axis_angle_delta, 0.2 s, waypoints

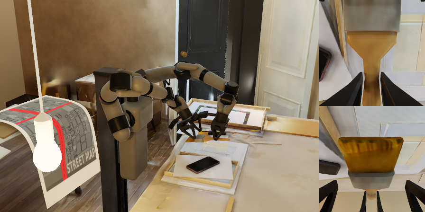R 356 31 108, 55 1 -84, 0 100 1, 89. L 453 30 105, -18 0 -98, 0 100 0, 23. Base. Camera 805 -1522 834, -36 87 -34, 92 38 0

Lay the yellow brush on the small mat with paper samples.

right position: -2.7 -3.0 1.5; rotation: -0.44 0.87 0.21 0.7; gripper: 9.0
left position: 0.0 0.1 -0.1; rotation: -0.35 -0.90 0.25 0.1; gripper: 0.0
base: 0.0 0.0 0.0
